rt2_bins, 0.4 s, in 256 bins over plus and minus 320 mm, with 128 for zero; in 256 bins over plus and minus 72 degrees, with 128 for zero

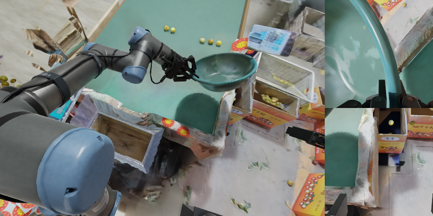R 377 -367 826, 49 1 -87, -3 -100 -2, 87. L 593 -43 662, 8 -85 -51, -58 37 -72, 12. Camera 146 36 1240, 40 3 -91, 28 -95 9

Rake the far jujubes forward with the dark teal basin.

0 128 128 128 128 128 128 0 132 122 144 117 136 127 255
